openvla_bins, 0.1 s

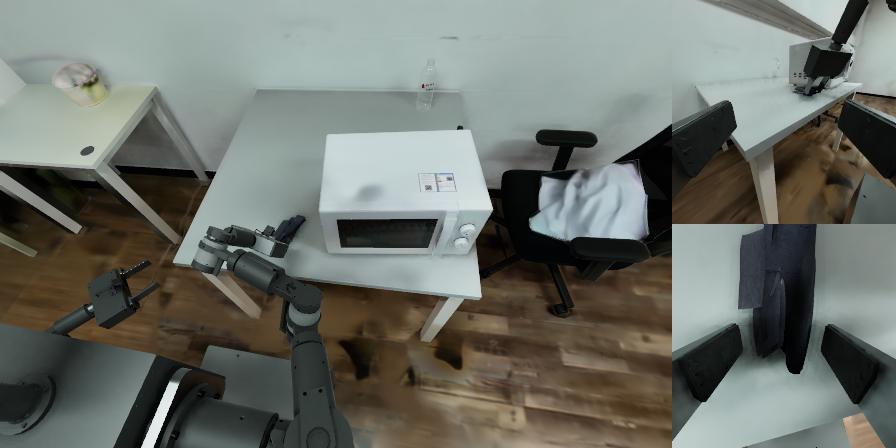R -202 71 1011, 26 15 95, 90 32 -30, 65. L -575 157 931, 80 -53 27, 59 64 -49, 86. Base. Camera 1642, -9 -55 -83

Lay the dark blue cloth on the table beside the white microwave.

129 128 124 127 129 127 210 128 128 128 128 128 128 255 128 128 128
